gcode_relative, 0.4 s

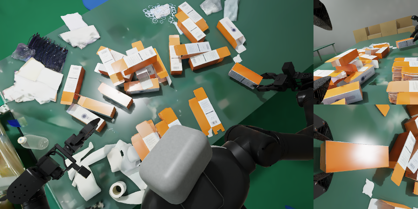R 145 -703 71, 60 21 -77, 33 -95 0, 60. L 416 129 281, 26 -92 -31, 15 35 -92, 92. Camera 133 29 1091, 23 -17 -96, -59 -81 0

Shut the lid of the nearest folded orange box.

T1 G91 G1 X0.4 Y0.1 Z-19.0 A0.0 B0.0 C0.0 S45.5
T2 G91 G1 X0.0 Y0.0 Z0.0 A0.0 B0.0 C0.0 S92.0
